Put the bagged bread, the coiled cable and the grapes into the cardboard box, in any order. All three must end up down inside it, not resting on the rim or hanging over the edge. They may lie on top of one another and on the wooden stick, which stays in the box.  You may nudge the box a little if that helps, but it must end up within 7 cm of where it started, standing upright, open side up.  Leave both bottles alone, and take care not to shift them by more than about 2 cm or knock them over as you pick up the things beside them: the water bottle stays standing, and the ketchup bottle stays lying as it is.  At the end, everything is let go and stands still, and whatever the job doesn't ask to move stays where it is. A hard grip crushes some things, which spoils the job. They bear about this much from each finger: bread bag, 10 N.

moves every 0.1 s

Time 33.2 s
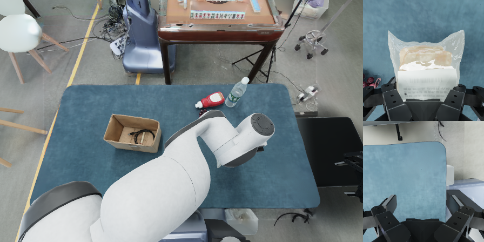C567 R639648260500600497494497400085e564554173 L555686290498600499516499401065e468572229

L501492499
L501494499
L500497500
hold
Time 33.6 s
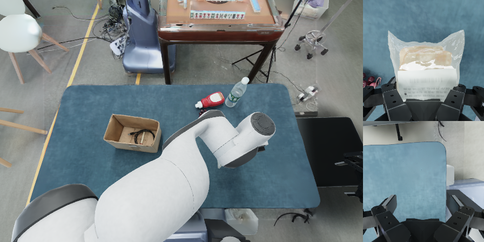C567 R639648260500600497494497400085e564554173 L555684290500600499516499401065e467571228

hold
L500502501
hold
hold
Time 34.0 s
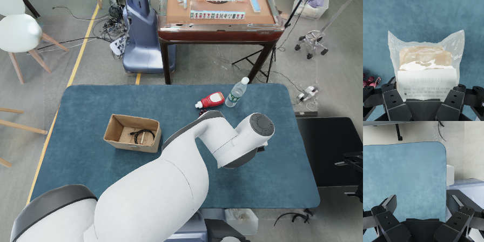C567 R639648260500600497494497400085e564554173 L555684290500600499516499401065e467571228

hold
hold
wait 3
L482486505500493500500
L461472509500486500500
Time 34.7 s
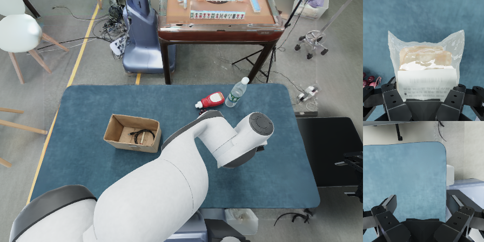C567 R639648260500600497494497400085e564554173 L554684291501600499519499402065e466570227

L449467511501483500500
L443466509501483501500
L444470504500483502500
L446477501499483502500
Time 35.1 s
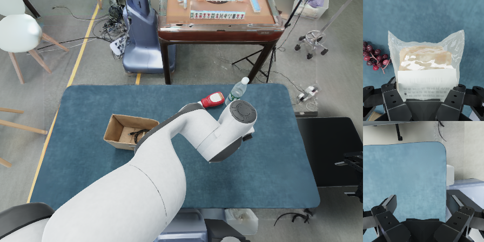C567 R639648260500600497494497400085e564554173 L540674296502600501533500406065e459564222

L447483500499483502500
L447487500499483502500
L447491501499483502500
L447493502499483502500
